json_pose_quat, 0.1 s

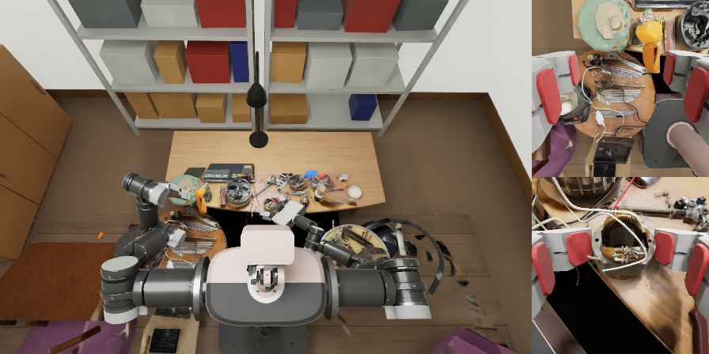R 501 -22 30, 56 50 -67, 69 -72 4, 50. L 422 406 311, 30 -1 -96, -4 -100 0, 106. Camera -88 9 1494, 46 -1 -89, 0 -100 1
{"right": {"position": [0.501, -0.022, 0.030], "rotation": [0.135, -0.844, -0.347, -0.385], "gripper": 0.050}, "left": {"position": [0.422, 0.406, 0.311], "rotation": [0.002, 0.989, -0.018, 0.149], "gripper": 0.106}}

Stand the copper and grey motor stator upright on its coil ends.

{"right": {"position": [0.501, -0.023, 0.028], "rotation": [0.134, -0.845, -0.346, -0.385], "gripper": 0.042}, "left": {"rotation": [0.002, 0.989, -0.019, 0.149]}}
